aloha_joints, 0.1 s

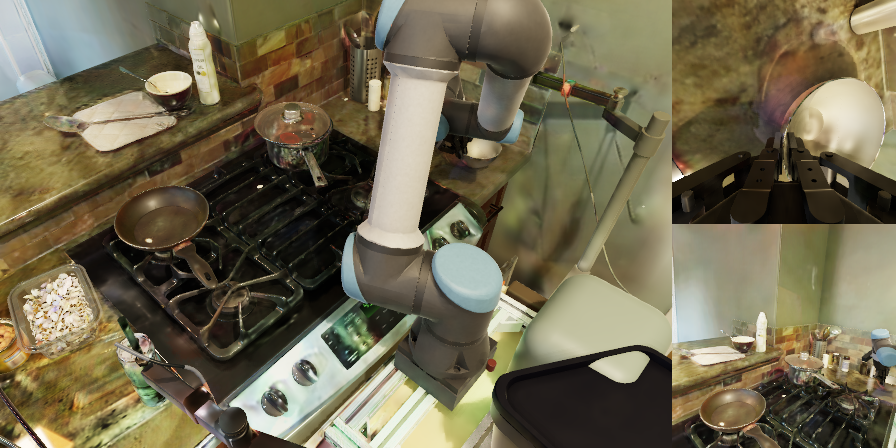R joints -245 -66 118 -158 -106 -47, 495 305 263, 37 -14 -92, 87 -31 39, 5. Camera -534 -210 1052, 52 50 -69, 69 -72 0
[-4.274, -1.158, 2.059, -2.762, -1.855, -0.826, 0.05]

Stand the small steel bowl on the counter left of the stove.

[-4.271, -1.198, 2.054, -2.719, -1.856, -0.822, 0.00]
